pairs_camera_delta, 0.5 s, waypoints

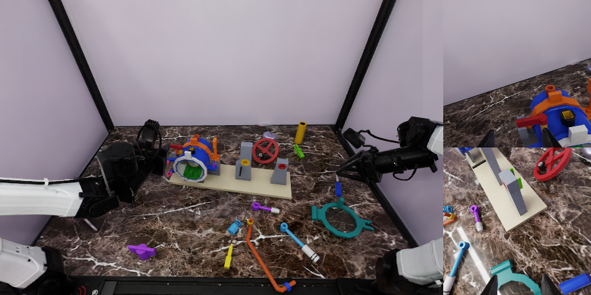R 356 65 637, -64 26 72, 63 -35 69, 38. L -183 -9 648, 22 -55 80, 95 29 -6, 44. Camera 634, -2 -76 -65

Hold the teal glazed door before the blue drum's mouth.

R: position x=+53 y=+92 z=+52 rotation rx=-0.3 ry=-5.3 rz=-30.6 grip=+1 | L: position x=-76 y=+48 z=+24 rotation rx=-24.5 ry=+5.6 rz=+25.3
